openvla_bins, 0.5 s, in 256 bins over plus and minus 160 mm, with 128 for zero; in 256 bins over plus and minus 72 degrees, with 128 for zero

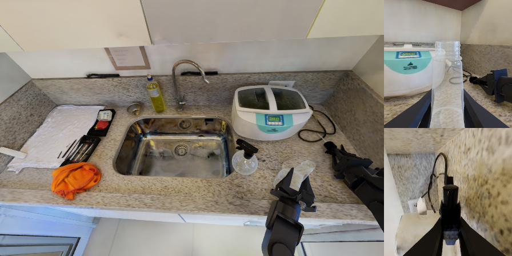R 580 99 585, 15 -56 81, 2 82 57, 19. L 336 146 460, 52 -78 35, 84 38 -40, 36. Camera 596, -7 -62 -78

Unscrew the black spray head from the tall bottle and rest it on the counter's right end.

129 128 128 128 128 128 91 127 127 127 129 129 128 154
